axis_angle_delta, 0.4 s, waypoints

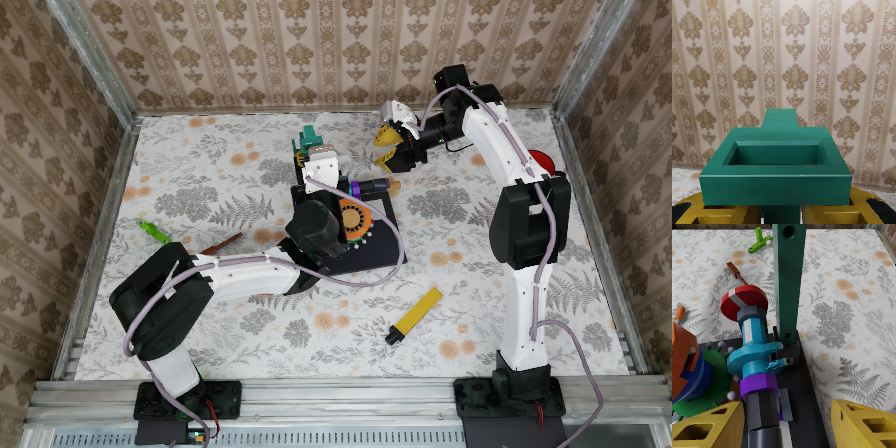R 442 -74 206, 0 86 -51, 100 1 1, 43. L 373 56 298, 97 18 13, 18 -98 0, 16. Camera -161 0 965, 50 2 -87, 0 -100 -2

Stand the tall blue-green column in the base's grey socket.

right gripper: 4.4
left position: 0.3 0.3 -2.0; rotation: 0.64 0.69 0.33 2.9; gripper: 0.9
